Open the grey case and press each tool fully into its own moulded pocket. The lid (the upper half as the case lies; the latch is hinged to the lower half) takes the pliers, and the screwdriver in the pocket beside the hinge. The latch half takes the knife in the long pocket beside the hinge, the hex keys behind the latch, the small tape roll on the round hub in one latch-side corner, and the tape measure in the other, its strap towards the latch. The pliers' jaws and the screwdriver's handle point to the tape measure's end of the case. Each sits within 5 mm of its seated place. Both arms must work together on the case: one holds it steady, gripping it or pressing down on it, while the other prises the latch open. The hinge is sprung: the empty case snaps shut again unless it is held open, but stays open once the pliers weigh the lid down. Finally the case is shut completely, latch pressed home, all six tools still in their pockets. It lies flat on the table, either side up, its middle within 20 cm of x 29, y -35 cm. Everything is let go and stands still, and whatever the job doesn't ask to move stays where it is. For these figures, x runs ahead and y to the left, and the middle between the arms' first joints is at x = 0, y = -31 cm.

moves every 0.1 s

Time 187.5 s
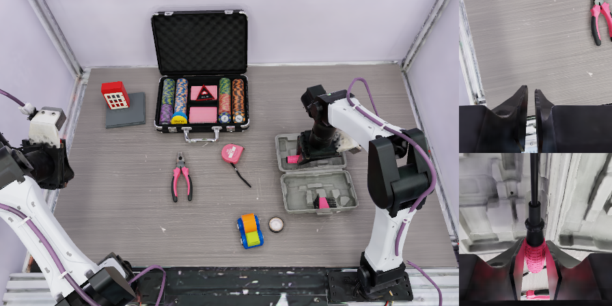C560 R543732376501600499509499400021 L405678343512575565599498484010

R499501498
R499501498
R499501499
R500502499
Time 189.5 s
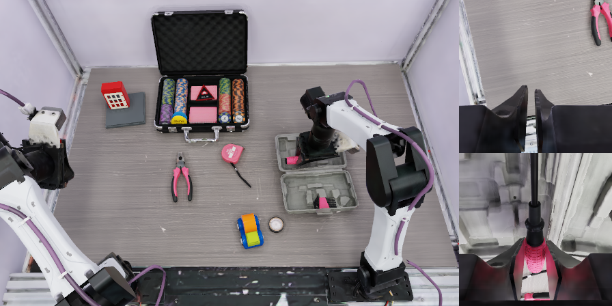C560 R543734377501600500512500401021 L405678343512575565599498484010

R502516496
R502513496
R502512496
R502512496
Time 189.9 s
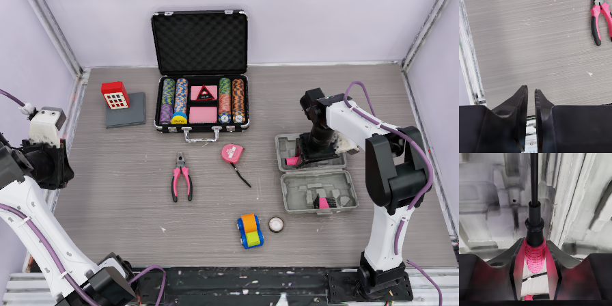C560 R543736377501600500512500401021 L405678343512575565599498484010

R502511496
R502507498499500500514
R501502500500500500505
hold
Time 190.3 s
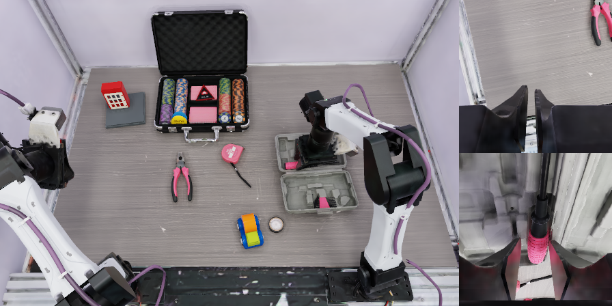C560 R543738377501600499512499401029 L405678343512575565599498484010

R502501497499501500495
R502501498
R502501498
R502501498
R502488498
R502476498
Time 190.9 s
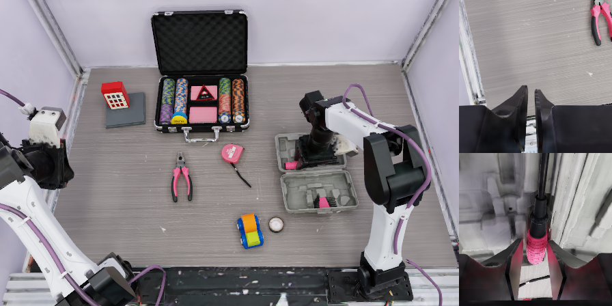C560 R543738376501600499512499401026 L405678343512575565599498484010

R502476498
R501477500
R506478505502501500484
R511480507502501500484
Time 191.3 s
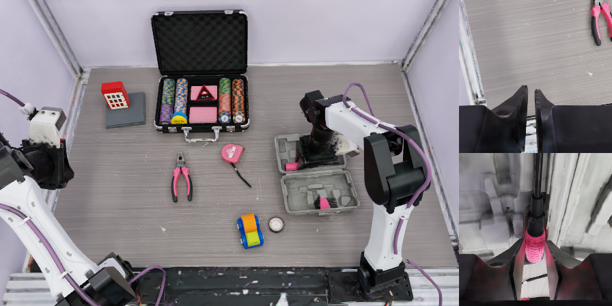C560 R543737375502600496512496401021 L405678343512575565599498484010

R513481508502501500488
R511481508503501501490
R507481508504500501490
R503485507504500500490
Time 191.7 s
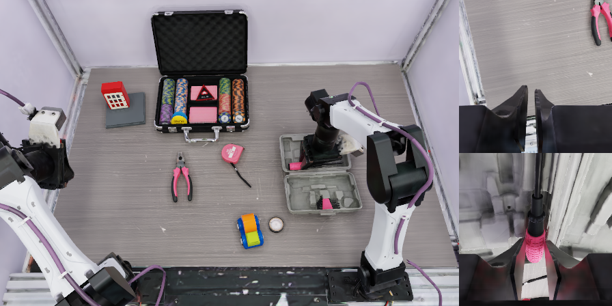C560 R546737375501600495511495401021 L405678343512575565599498484010

R502488507504500500490
R502490507504500500490
R502493507504500500490
R502496506504500500490
R502499506503500500490
R502499506503500500490
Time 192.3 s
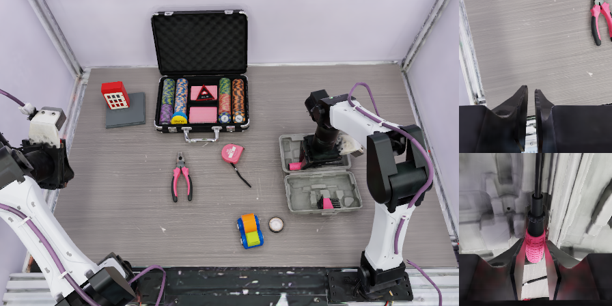C560 R546737375501600495511495401021 L405678343512575565599498484010

R502497505503500500490
R503497505
R503497505
R503497505
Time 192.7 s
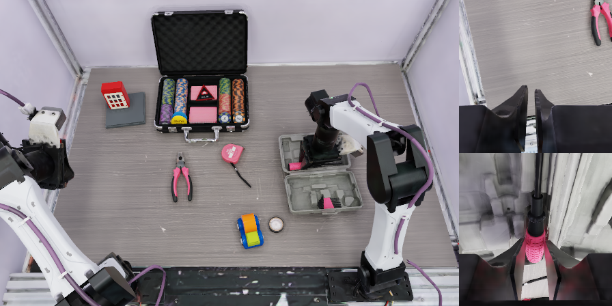C560 R546737375501600496511496401021 L405678343512575565599498484010

R503497505
R503496505
R503496505
R502496504
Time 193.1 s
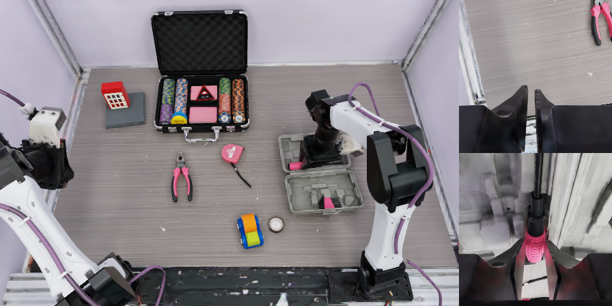C560 R546737376501600496512496401021 L405678343512575565599498484010

R502497504
R502497503
R501497503
R501497502
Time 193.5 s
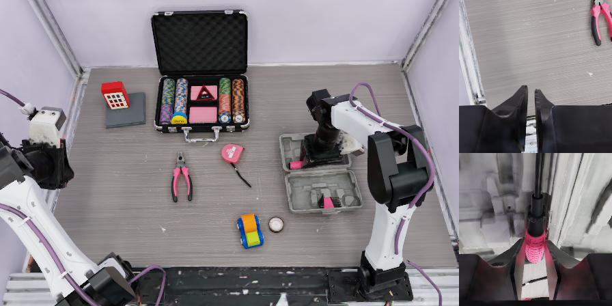C560 R546737376501600497512497401021 L405678343512575565599498484010

R500498501
R500498501
R500498500
R499498500
R499498500
R499498500
R499498499
R499498500
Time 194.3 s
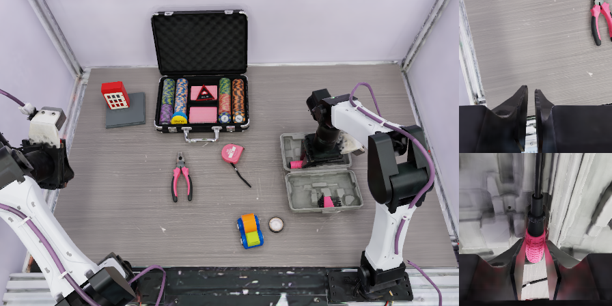C560 R547737377501600498512498401021 L405678343512575565599498484010

R499498499
hold
hold
hold
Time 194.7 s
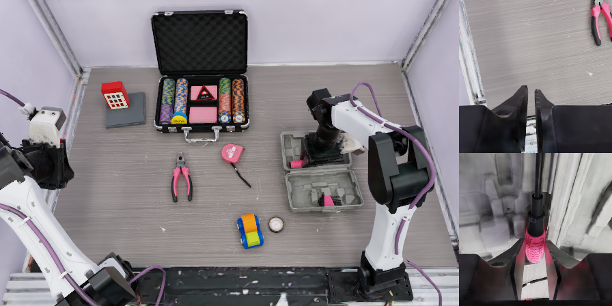C560 R547737377501600498512498401021 L405678343512575565599498484010

R500504498
R501508496498500499490
R502512495
R502516494497500498490
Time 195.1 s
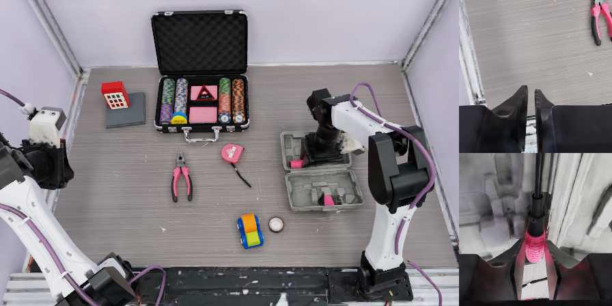C560 R547737377501600499512499401021 L405678343512575565599498484010

R503519492496500498490
R504522491495500497490
R504522491495499497490
R504521491495499497490
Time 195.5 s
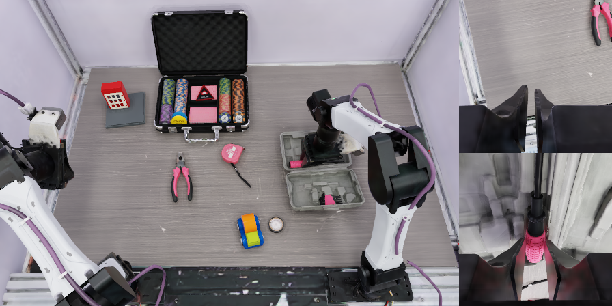C560 R547737377501600500511499401021 L405678343512575565599498484010

R504520491495499497490
R504520490494499497490
R502507494496499499490
R499493497498499500490
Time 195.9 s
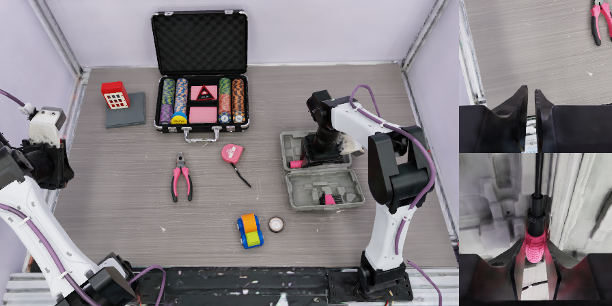C560 R547738377501600500511500401021 L405678343512575565599498484010

R497475498
R495458499499497500490
R472455499504487496540
R449459499511476493540
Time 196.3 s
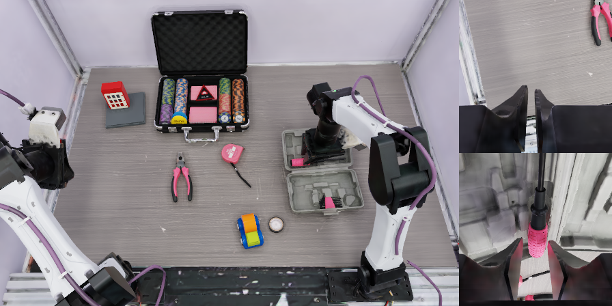C560 R545730378504600501514500401043 L405678343512575565599498484010

R427472495515466490540
R417483492515461488512
R421488497517461486508
R425494503518462485500
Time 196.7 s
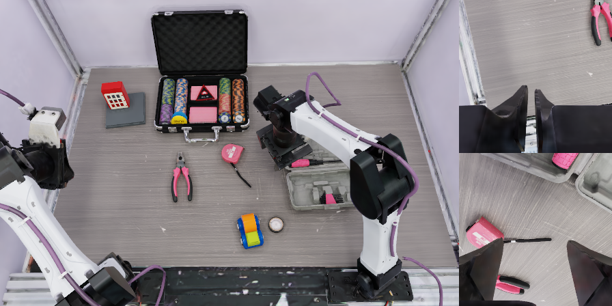C560 R519723375510597521552513416069 L405678343512575565599498484010

R426501504518462483500
R425503505518461483500
R421500506519460483500
R419497507520459484500
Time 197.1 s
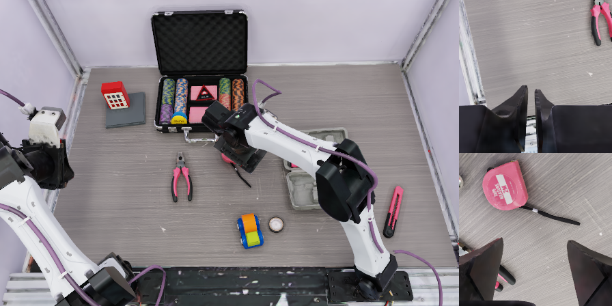C560 R495723374511591541582515445069 L405678343512575565599498484010

R419496506521459484500
R420497505521459483500
R420498504521459482500
R419498504521459482500
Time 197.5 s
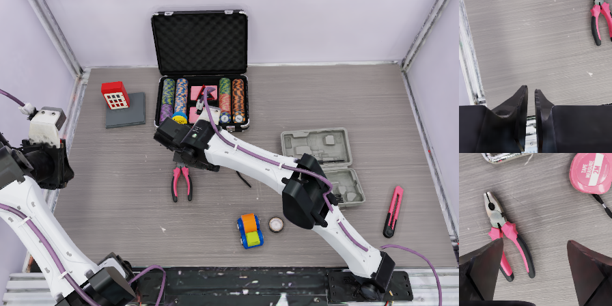C560 R468721374500580561598511485069 L405678343512575565599498484010

R440513503517467484500
R464528501512476485500
R489528500506486488500
R492516506505493494500
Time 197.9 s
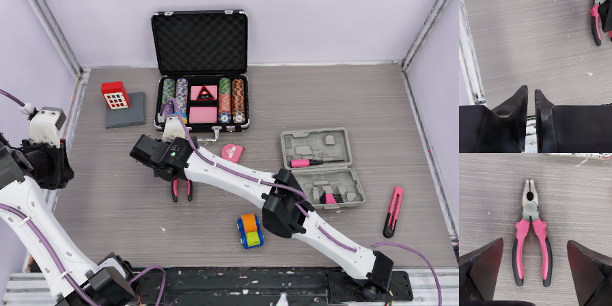C560 R457726373494574567599499510069 L405678343512575565599498484010

R492510507504496498500
R492507506504498500500
R491506505503499501500
R492507504
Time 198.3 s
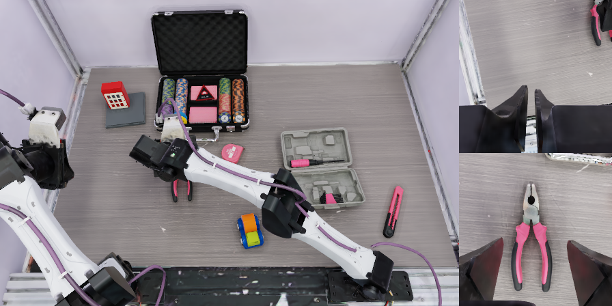C560 R456726374494573568599498512069 L405678343512575565599498484010

R494508503
R494505501
R495499500
R496494500
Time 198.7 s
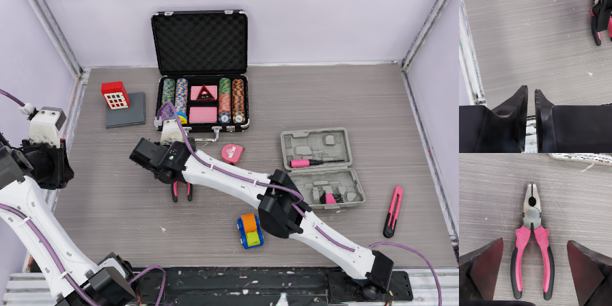C560 R455729374494572569599497512069 L405678343512575565599498484010

R497493500
R499495500
R500496499
R500496499
R500497499
R500496500
R501497500
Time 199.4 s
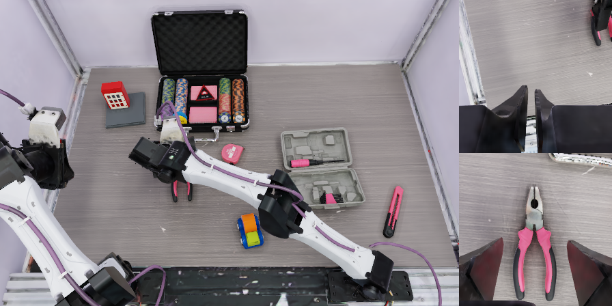C560 R455729375493572569599498512069 L405678343512575565599498484010

R501497500
R501498499
R501498499
R501498499
R501498499
R501498499
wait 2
R501516499
R500534498
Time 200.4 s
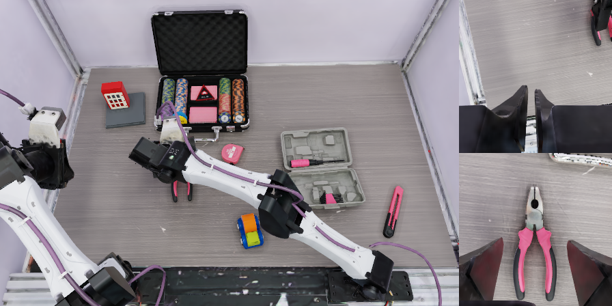C560 R455731374494572569599497512069 L405678343512575565599498484010

R500540498
R495534501
R491514504503501505500
R492504504502501505500
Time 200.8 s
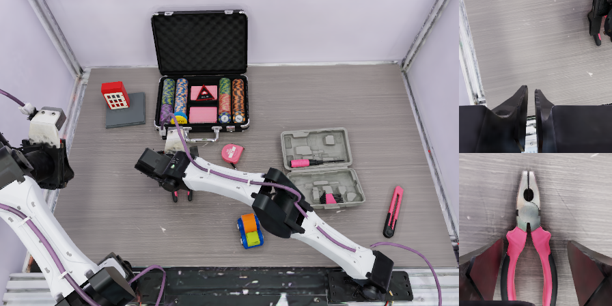C560 R456740374495573568599495512069 L405678343512575565599498484010

R494501503502500504500
R496502502
R497503501
R498501501
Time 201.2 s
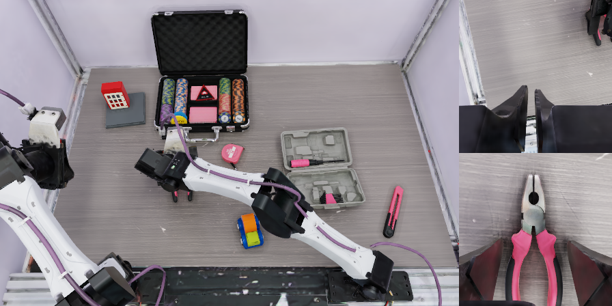C560 R455741374494572569599497512069 L405678343512575565599498484010

R499501500500500501463
R500501500500500500463
R501500499500500500474
R501501499499500500487
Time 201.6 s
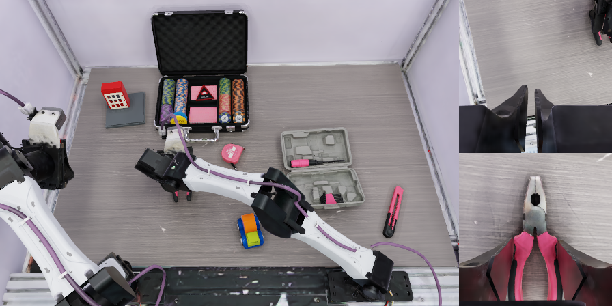C560 R455741375493571570599498511047 L405678343512575565599498484010

R501501499499500500486
R501501499499500499486
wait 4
R501482499
R501464499
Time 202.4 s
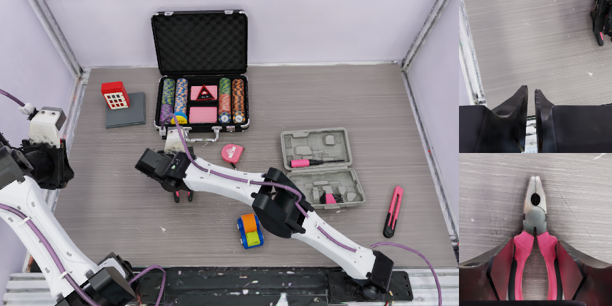C560 R456739374495572569599496512047 L405678343512575565599498484010

R502447499
R504441499
R526458501500491500490
R546468504500482499490
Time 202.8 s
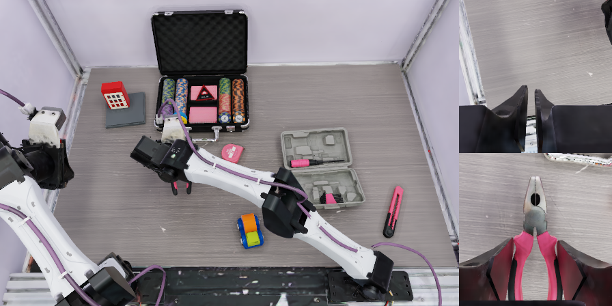C560 R460728372495574567599493515047 L405678343512575565599498484010

R562474511500471501490
R557462531504466511490
R548462544507462517490
R546471542508458516490
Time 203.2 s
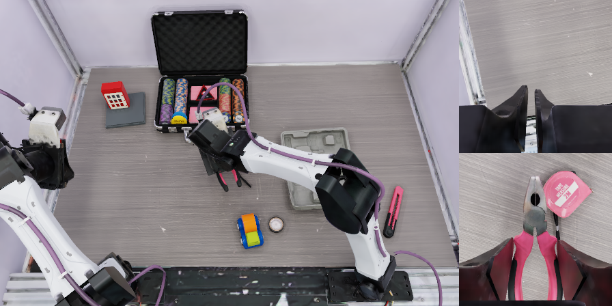C560 R489723375480579558592494540047 L405678343512575565599498484010

R544481534508454513490
R544486528507451511490
R546485526507450510490
R549483525508450511490
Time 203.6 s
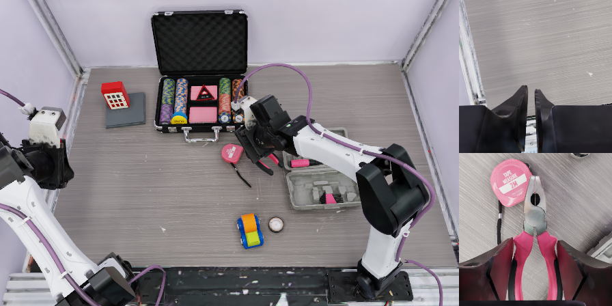C560 R511723384457579544572501569047 L405678343512575565599498484010

R552483522508449511490
R555487515507448509490
R557490510505447508490
R555489512505447509490
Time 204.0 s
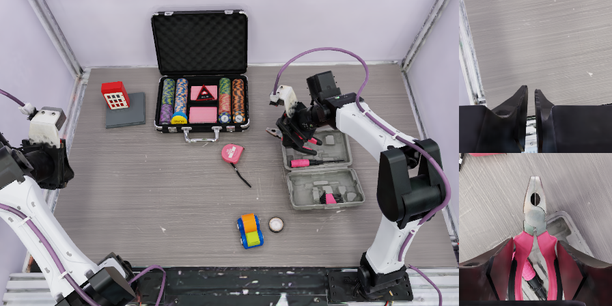C560 R534719392441577525541501591047 L405678343512575565599498484010

R555499512503448509490
R557510504500449508490
R535525492497460509490
R513533483496472510490
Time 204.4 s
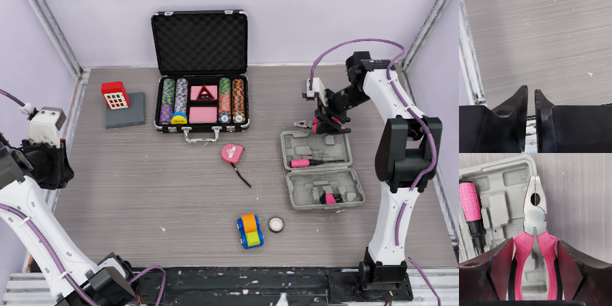C560 R554722400436577503504500600047 L405678343512575565599498484010

R493524478496483510490
R484511484498489511490
R484505491498494510490
R484504493498496510490
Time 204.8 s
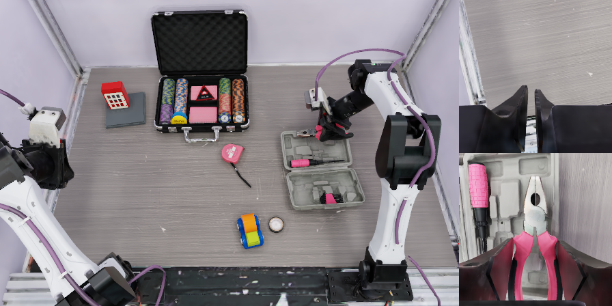C560 R555725397435576496494500600047 L405678343512575565599498484010

R485505493497498509490
R485505493496498509490
R487504494497499508490
R489503497497499507490
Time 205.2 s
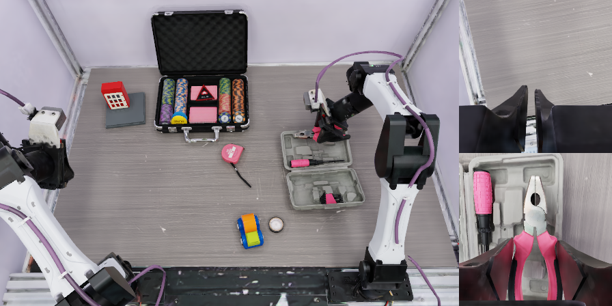C560 R553726396432573494492501600047 L405678343512575565599498484010

R493502498498500505490
R497502499499500503490
R499500500
hold
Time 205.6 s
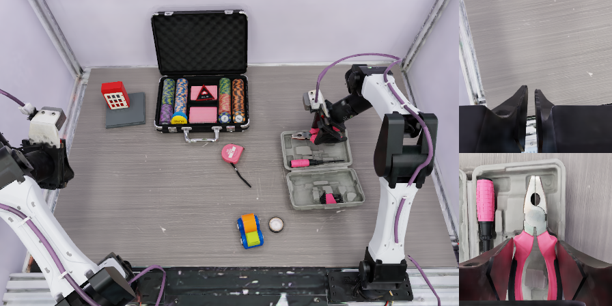C560 R551727396429570493492502600047 L405678343512575565599498484010

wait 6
R502503500
R503506499500499500490
R503506499
R502504501
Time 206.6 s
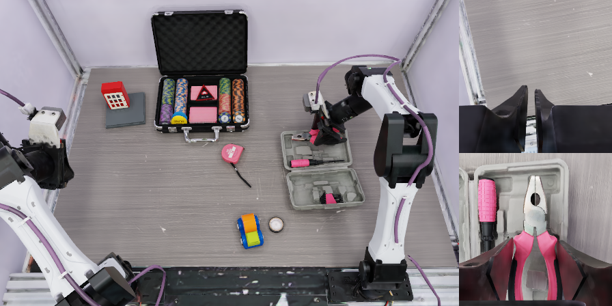C560 R551727395429570492491502600047 L405678343512575565599498484010

R501506501
R501510501
R501512501
R501514501
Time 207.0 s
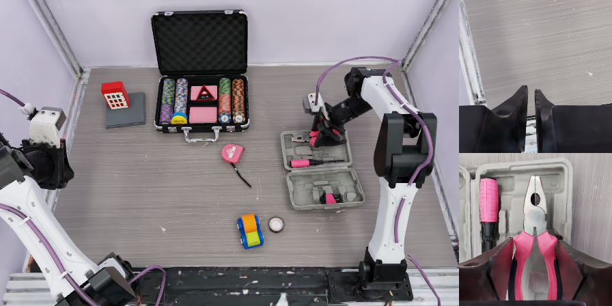C560 R551729394429570491490503599047 L405678343512575565599498484010

R501511503
R501508503
R501505504
R501504504
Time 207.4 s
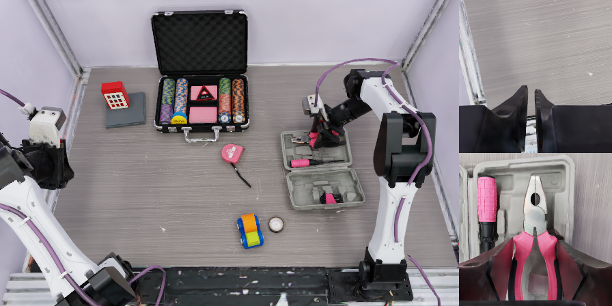C560 R551730394429570491490503599047 L405678343512575565599498484010

R501504503
R501504503
R501504503500500499514
R501502502500500499505
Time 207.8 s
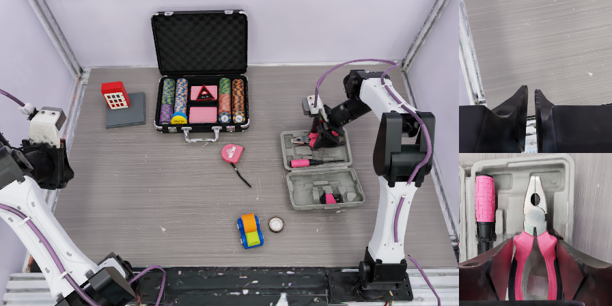C560 R551731394429570491490503599052 L405678343512575565599498484010

R501500502
R501500502501500499495
hold
hold
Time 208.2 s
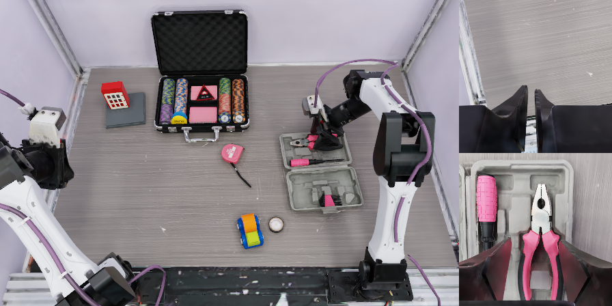C560 R551731394429570491490503599052 L405678343512575565599498484010

hold
R501490501
R501480501
R501480501
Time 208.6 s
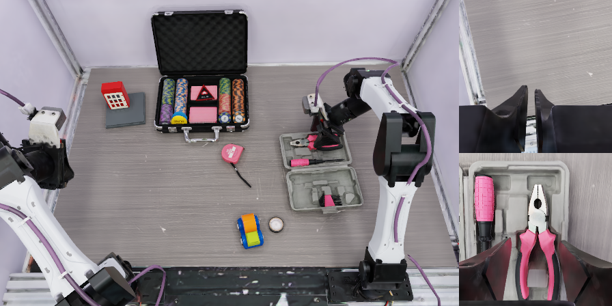C560 R551729396429570492490501600052 L405678343512575565599498484010

R501484499
R502493495499500489470
R503497494500501478470
R505497496502501469479
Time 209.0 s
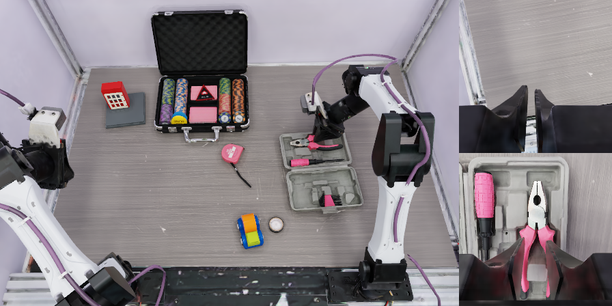C560 R551730395435576490490504599022 L405678343512575565599498484010

R505495498504501463500
R509491501506502461500
R516490504508503460500
R519489507509504459500
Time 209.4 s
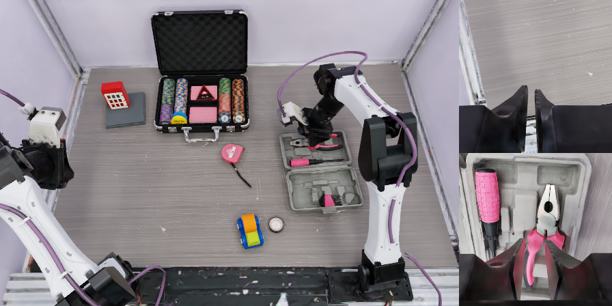C560 R549733393464593488487507599022 L405678343512575565599498484010

R520487508510504458500
R518486508509504469500
R517488505506504479500
R518497502503505487500
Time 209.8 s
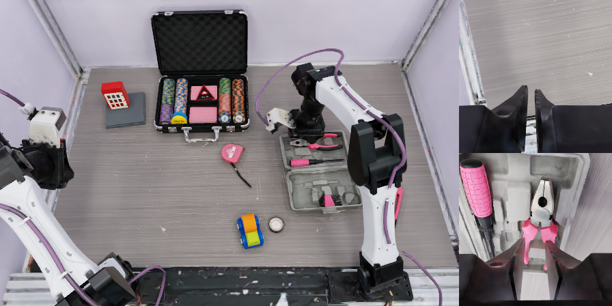C560 R550731394489599495486503599022 L405678343512575565599498484010

R517503502502505491500
R513509502502504494500
R511514501501503495500
R511519500500503495500
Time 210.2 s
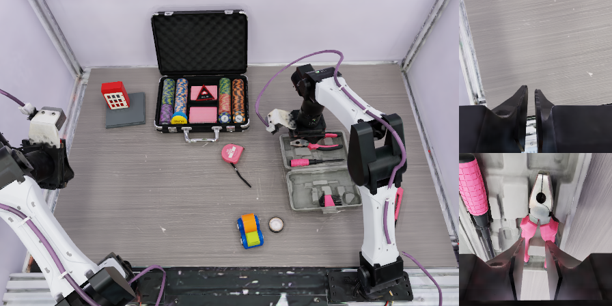C560 R551732395491600496488503599022 L405678343512575565599498484010

R511520500500503495500
R511516500500503495500
R510512499500503496500
R510507499500503496500
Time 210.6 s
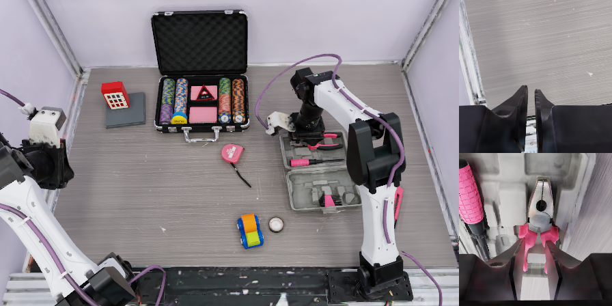C560 R551735395492600497488502599022 L405678343512575565599498484010

R510506498500503496500
R510506498500503496500
R510506498500503496500
R510505498500502496500
